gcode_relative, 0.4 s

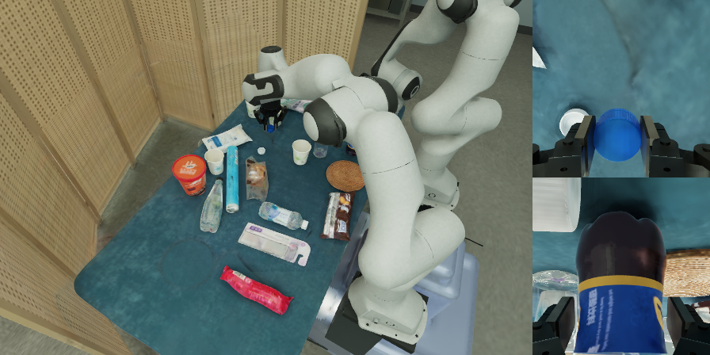R 269 -307 68, 32 75 -57, -92 39 0, 58. L 589 -165 109, -1 1 -100, -74 -67 0, 28. Camera 106 699 997, 32 -55 -78, -86 -50 0

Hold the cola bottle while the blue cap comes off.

T1 G91 G1 X-0.2 Y0.4 Z-0.1 A0.0 B0.0 C0.0 S17.7
T2 G91 G1 X1.6 Y0.6 Z-35.2 A-0.1 B-0.2 C-0.4 S0.0
